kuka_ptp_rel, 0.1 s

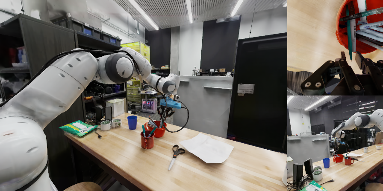R joints -7 43 -4 -71 17 113 -43, 737 -77 102, 0 22 -98, -43 88 20, 28. Camera -35 -407 447, 82 54 -19, 55 -84 -1

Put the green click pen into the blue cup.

PTP_REL {A1 -0.06, A2 -0.02, A3 0.07, A4 -0.03, A5 -0.05, A6 0.01, A7 0.01}
GRIP(27.6)
